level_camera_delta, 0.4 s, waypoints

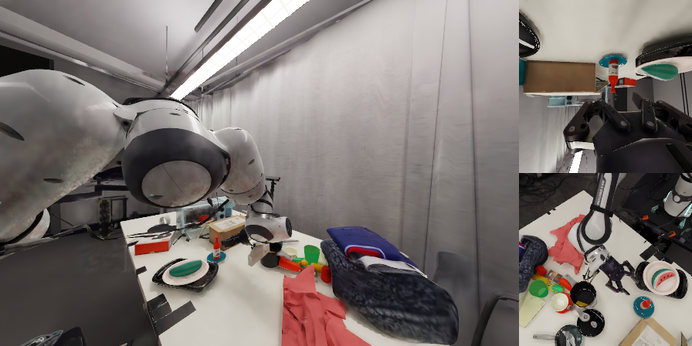R -146 354 702, -76 41 51, -56 0 -83, 65. Camera 480, 0 3 100, 100 -2 0

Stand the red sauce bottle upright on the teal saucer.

done
